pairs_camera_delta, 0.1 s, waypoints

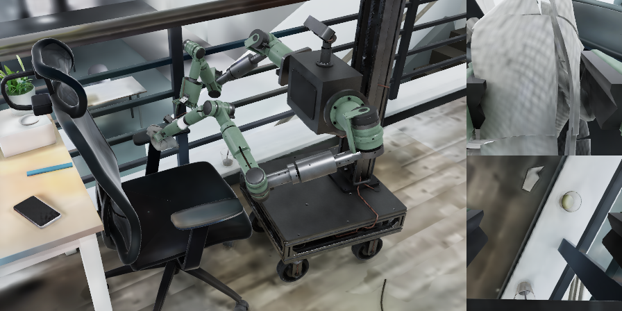R -235 -180 2273, -25 84 48, -82 -45 35, 75. L -289 -80 1873, -63 25 74, 59 -46 66, 45. Camera 1718, 0 -83 -56

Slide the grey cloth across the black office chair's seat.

R: position x=+0 y=+0 z=+0 rotation rx=-0.1 ry=+0.0 rz=+0.0 | L: position x=-47 y=-43 z=+60 rotation rx=+0.5 ry=-1.0 rz=-0.1 grip=-6
